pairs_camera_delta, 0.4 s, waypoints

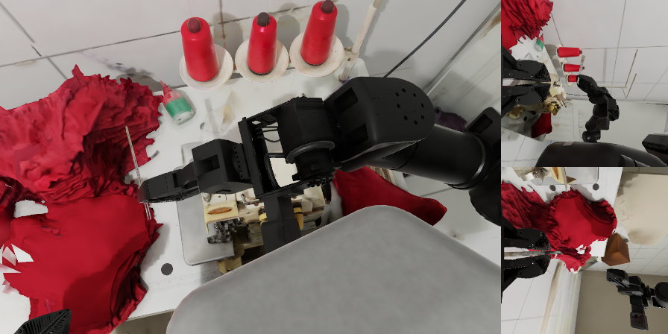R -150 44 524, -85 30 43, -48 -11 -87, 7. L -256 204 494, 63 -71 31, 77 60 -18, 0. Camera 856, 0 -30 -95

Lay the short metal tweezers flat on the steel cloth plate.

R: position x=-33 y=+37 z=+122 rotation rx=-3.9 ry=+29.8 rz=-0.6 grip=-7 | L: position x=+0 y=+0 z=+0 rotation rx=+0.0 ry=-0.1 rz=+0.0
